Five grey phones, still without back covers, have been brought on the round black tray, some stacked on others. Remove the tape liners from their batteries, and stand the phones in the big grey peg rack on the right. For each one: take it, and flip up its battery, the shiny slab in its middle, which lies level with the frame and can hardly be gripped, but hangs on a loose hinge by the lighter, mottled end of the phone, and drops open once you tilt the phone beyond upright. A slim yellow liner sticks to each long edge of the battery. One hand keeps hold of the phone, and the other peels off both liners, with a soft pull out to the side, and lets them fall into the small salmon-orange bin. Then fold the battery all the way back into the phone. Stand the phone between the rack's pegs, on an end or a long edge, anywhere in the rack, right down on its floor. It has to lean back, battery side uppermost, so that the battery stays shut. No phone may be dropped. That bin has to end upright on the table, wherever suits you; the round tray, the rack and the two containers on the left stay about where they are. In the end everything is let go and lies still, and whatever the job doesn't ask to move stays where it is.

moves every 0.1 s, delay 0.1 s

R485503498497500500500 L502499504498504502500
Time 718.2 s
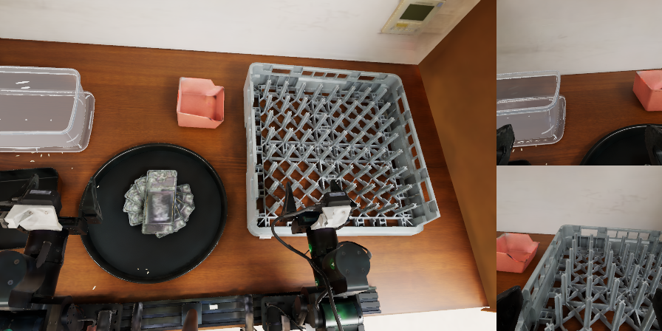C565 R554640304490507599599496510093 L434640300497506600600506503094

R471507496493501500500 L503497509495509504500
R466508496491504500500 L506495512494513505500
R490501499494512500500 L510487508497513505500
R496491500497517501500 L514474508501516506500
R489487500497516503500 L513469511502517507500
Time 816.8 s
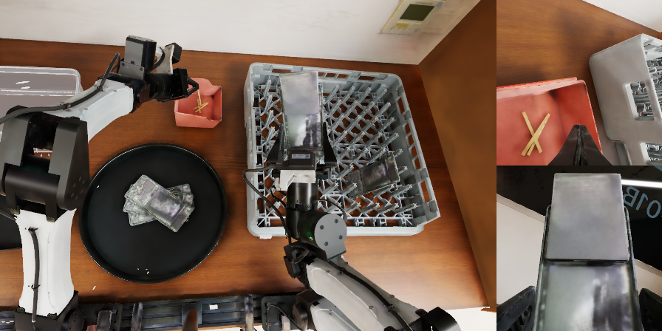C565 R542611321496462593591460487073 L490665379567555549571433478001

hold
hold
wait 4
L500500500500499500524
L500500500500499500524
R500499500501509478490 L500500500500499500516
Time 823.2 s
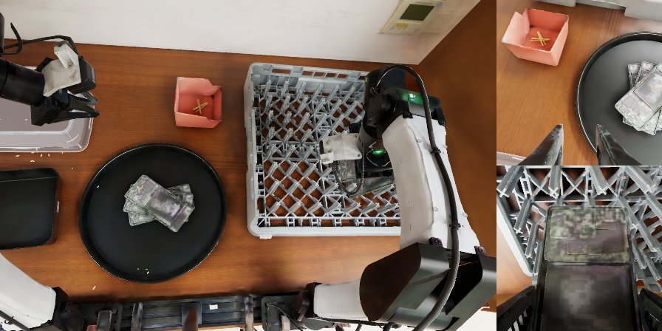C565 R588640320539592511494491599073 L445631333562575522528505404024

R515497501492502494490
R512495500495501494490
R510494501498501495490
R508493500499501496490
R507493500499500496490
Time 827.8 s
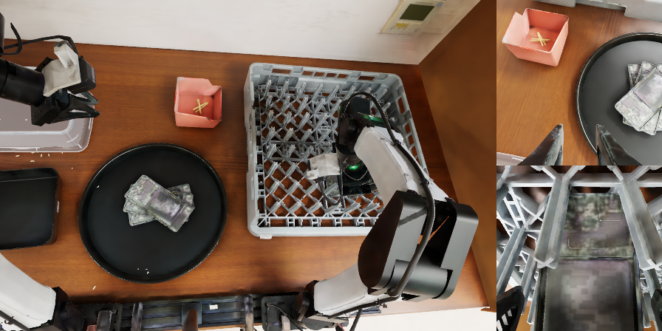C565 R591665319544590501497501600092 L445631333563575522528505404024

R486472500
R473464502504502505500
R464459508509504508500
R456467507511506512500
R452477505512508515500
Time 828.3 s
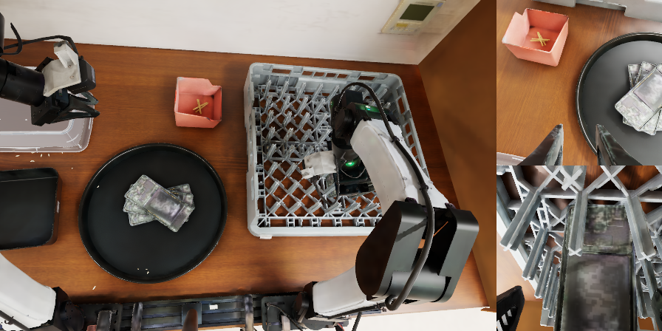C565 R584658316542591497496505600092 L445631333563575522528505404024

R450483502511509517500
R462486502509508514500
R461485502509508515500
R457485501508508516500
R449484500509508518500
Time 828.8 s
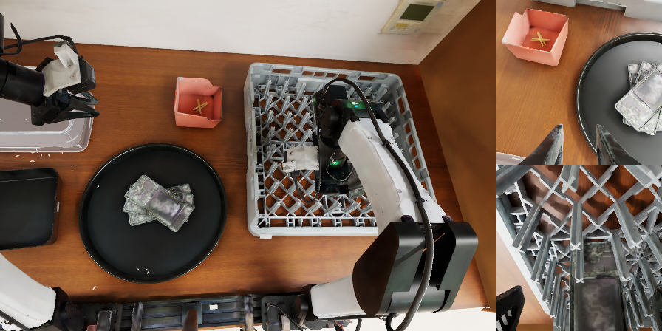C565 R569655315529596501503498600092 L445631333563575522528505404024

R457484501508507515500
R457484500508508516500
R455485498507508517500
R448484497507508519500
R457485497506507517500
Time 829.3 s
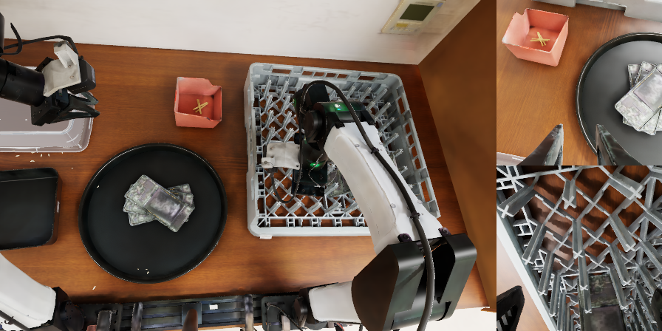C565 R554653313515599505510493599092 L445631333563575522528505404024

R457487496505508517500
R454488495505508518500
R448489494506508519500
R459491493504507516500
R459496491502508517500
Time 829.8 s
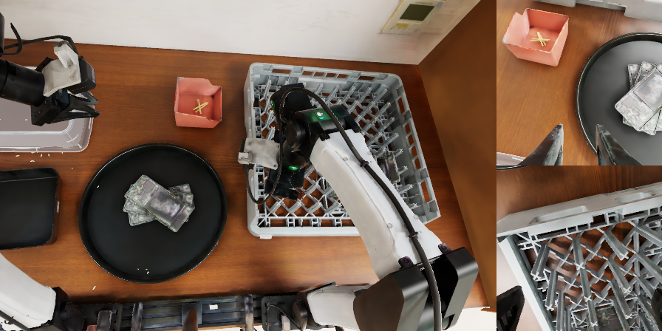C565 R538650312500599512518488598092 L445631333563575522528505404024

R456500492502508518500
R450502489502508519500
R462499489501506516500
R463502489500507516500
R461505491502507517500
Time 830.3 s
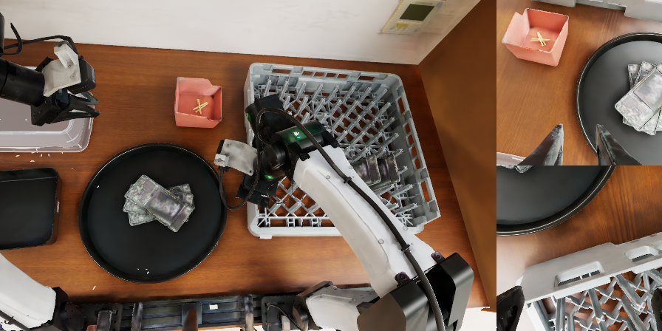C565 R523653310485597517527487596092 L445631333563575522528505404024

R454510488501507518500
R465506487499506515500
R465506488499506515500
R461506490501507517500
R456509487500506518500
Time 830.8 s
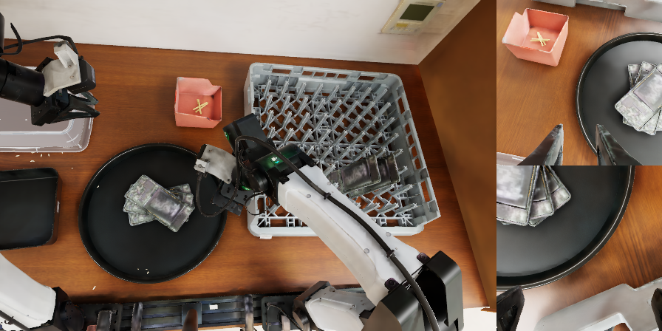C565 R509659309471592525535486593092 L445631333563575522528505404024

R467506487498506514500
R467506488498506514500
R463508490499506516500
R459513488499506516500
R470513488496505512500
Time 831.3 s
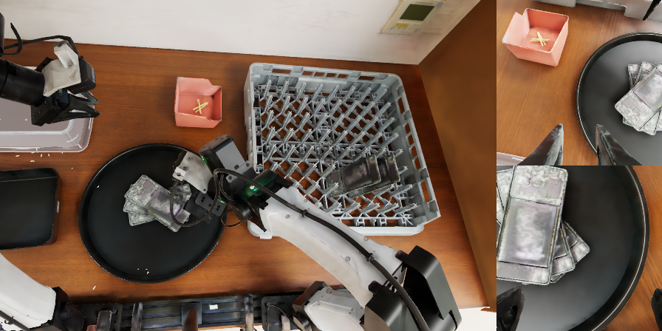C565 R494663307455583533542487590092 L445631333563575522528505404024

R471518488496506511500
R470517491498507511500
R470519490497506510500
R478518492497506508500
R483516495497506507500
